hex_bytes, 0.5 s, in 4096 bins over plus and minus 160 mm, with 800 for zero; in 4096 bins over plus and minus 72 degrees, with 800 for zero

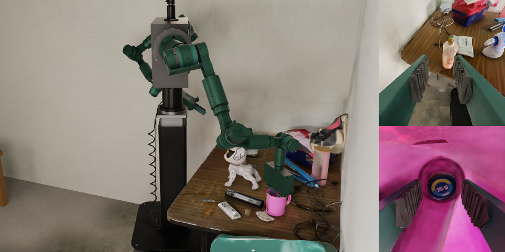R 368 893 1487, 0 100 0, 37 0 -93, 48. L 80 722 2226, 82 57 0, 0 0 -100, 30. Base. Camera 936, 0 34 94, 100 0 0

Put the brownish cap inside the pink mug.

80C7F37F58028067FD83D800800800800800800A06800800800
